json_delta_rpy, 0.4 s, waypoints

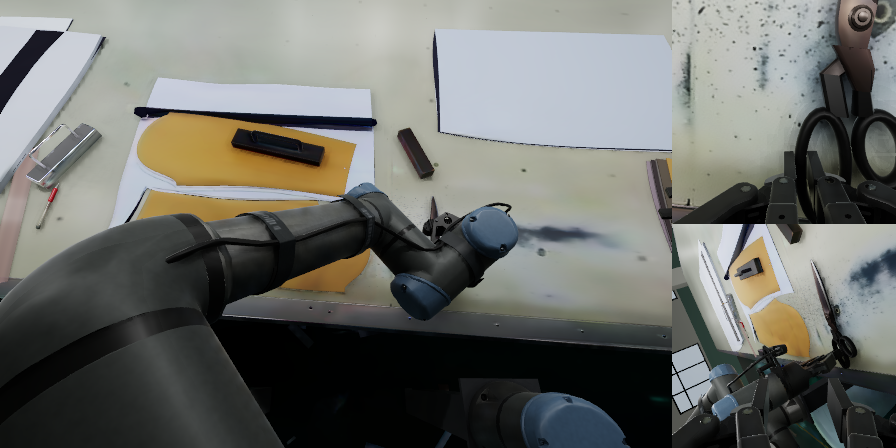R 347 -554 275, 18 88 -44, -39 -35 -85, 42. L 273 -205 22, 1 3 -100, 5 -100 -3, 10. Camera 74 7 759, 43 0 -90, 1 -100 0

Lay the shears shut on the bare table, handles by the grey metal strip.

{"right": {"position": {"x": 0.0, "y": -0.2, "z": 0.1}, "grip": 0.48}, "left": {"position": {"x": -1.5, "y": 1.3, "z": -3.6}, "rotation": {"roll": 0.1, "pitch": -0.8, "yaw": -0.4}, "grip": 0.03}}
